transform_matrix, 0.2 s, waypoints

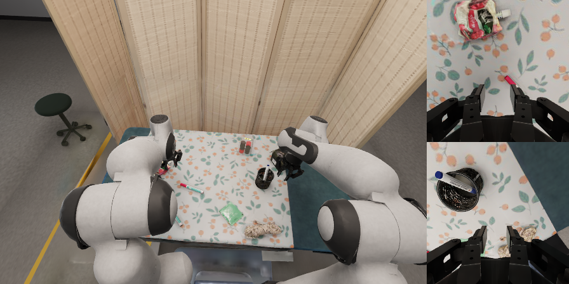R 479 -242 209, -20 16 -97, -62 -79 0, 28. L 498 313 177, 0 -1 -100, 53 -85 1, 36. Camera -64 79 1068, 64 3 -77, 8 -100 3
right matrix: 0.760 -0.617 -0.204 0.479 -0.596 -0.787 0.160 -0.242 -0.259 0.001 -0.966 0.209; gripper: 0.028
left matrix: 0.848 0.530 -0.004 0.498 0.530 -0.848 -0.013 0.313 -0.011 0.009 -1.000 0.177; gripper: 0.036

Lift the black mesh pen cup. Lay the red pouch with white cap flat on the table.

right matrix: 0.871 -0.371 -0.322 0.529 -0.348 -0.929 0.127 -0.238 -0.346 0.002 -0.938 0.177
left matrix: 0.324 0.946 0.002 0.556 0.946 -0.324 -0.010 0.333 -0.009 0.005 -1.000 0.136
